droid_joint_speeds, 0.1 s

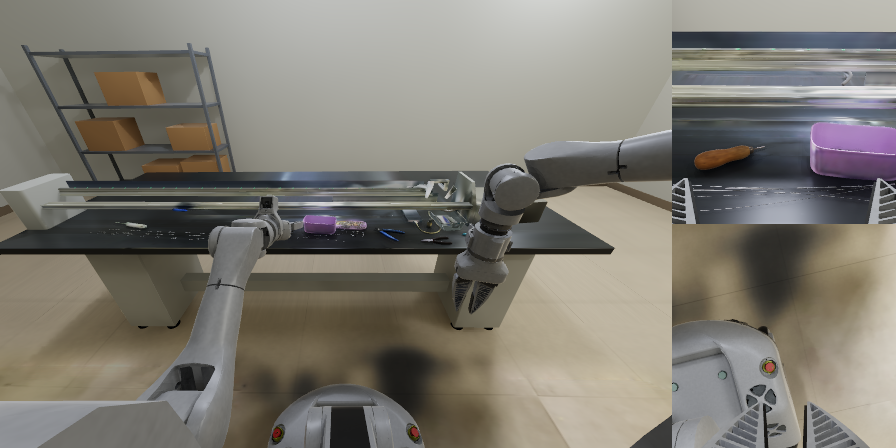R joints 28 -61 -133 -97 166 -41 -58, 214 -306 62, 1 0 -100, -24 -97 0, 26. L joints 67 -1 1 -103 1 55 0, 520 213 138, 91 -1 -42, -2 -100 0, 119. Base. Camera -233 26 574, 86 0 -50, 0 -100 -1

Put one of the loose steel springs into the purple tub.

[0.00, 0.00, 0.00, 0.00, 0.00, 0.00, 0.00, 0.78, 0.00, 0.00, 0.00, 0.00, 0.00, 0.00, 0.00, 0.01, 0.048, 0.017, 0.07]
